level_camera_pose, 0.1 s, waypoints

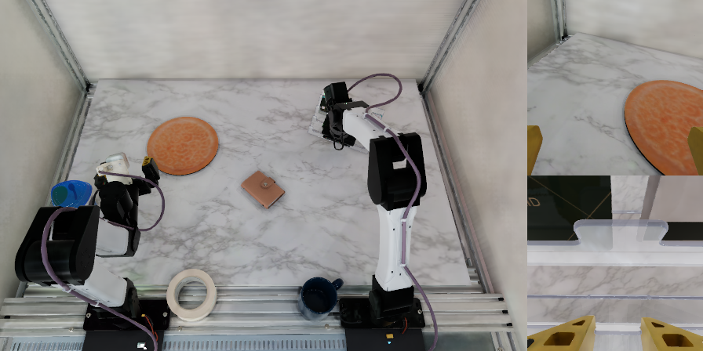R 243 913 677, 18 90 41, 91 0 -41, 28. L -348 837 523, -19 18 97, 97 -13 21, 93. Camera 944, 1 86 51, 100 -1 0
R561728419518590541591500459028 L413709381481518597597487521093

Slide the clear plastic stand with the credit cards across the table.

R563728412519589541591499458022
